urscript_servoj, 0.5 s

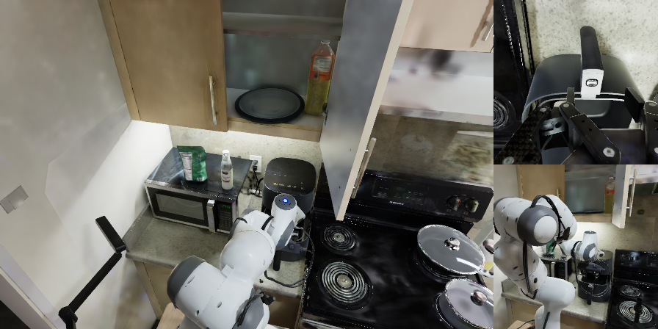R joints -5 -38 -20 -164 -9 143 -15, 365 -131 222, 28 1 -96, 0 100 1, 60. Camera -416 -141 1236, 77 15 -62, 19 -98 0
servoj([-0.0919, -0.6562, -0.3435, -2.8688, -0.1499, 2.4987, -0.2691])
rq_move(81)

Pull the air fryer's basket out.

halt
